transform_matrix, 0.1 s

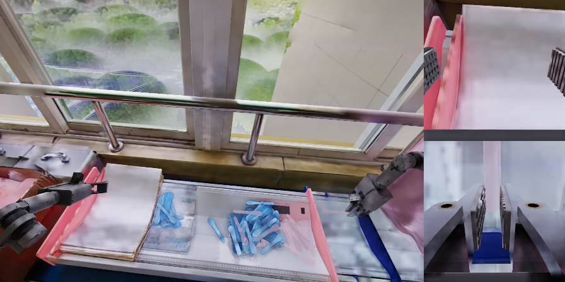R 478 -572 39, 1 0 -100, 100 -5 1, 12. L 481 439 161, 72 0 -69, 0 -100 -1, 81. Base. Camera 58 4 808, 72 1 -69, 4 -100 3
right matrix: 0.052 0.999 0.006 0.478 0.999 -0.052 0.002 -0.572 0.003 0.006 -1.000 0.039; gripper: 0.012
left matrix: 0.693 -0.002 0.721 0.481 -0.008 -1.000 0.004 0.439 0.721 -0.008 -0.693 0.161; gripper: 0.081
base: 0.000 0.000 0.000

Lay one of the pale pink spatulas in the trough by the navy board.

right matrix: 0.052 0.999 0.006 0.478 0.999 -0.052 0.002 -0.575 0.003 0.006 -1.000 0.027; gripper: 0.010
left matrix: 0.693 -0.002 0.721 0.481 -0.007 -1.000 0.004 0.439 0.721 -0.008 -0.693 0.161
